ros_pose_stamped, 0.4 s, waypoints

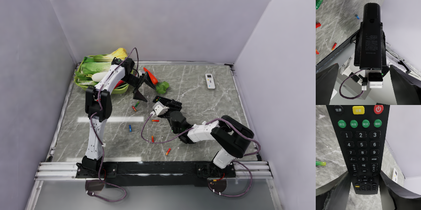R 336 -71 128, 94 32 -15, 31 -53 79, 48. L 372 39 172, -22 -84 -50, 32 -55 77, 90. Camera -181 20 953, 52 -3 -85, -1 -100 2
right_pose: {position: {x: 0.3361, y: -0.0709, z: 0.1279}, orientation: {x: 0.615, y: 0.445, z: 0.621, w: 0.194}}
right_gripper: {position: 0.0476}
left_pose: {position: {x: 0.3719, y: 0.0392, z: 0.1718}, orientation: {x: 0.862, y: 0.093, z: -0.176, w: 0.466}}
left_gripper: {position: 0.0895}

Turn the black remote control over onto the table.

right_pose: {position: {x: 0.3381, y: -0.0699, z: 0.1308}, orientation: {x: 0.615, y: 0.440, z: 0.625, w: 0.193}}
right_gripper: {position: 0.0030}
left_pose: {position: {x: 0.3716, y: 0.0362, z: 0.1814}, orientation: {x: 0.858, y: 0.086, z: -0.172, w: 0.475}}
left_gripper: {position: 0.0896}
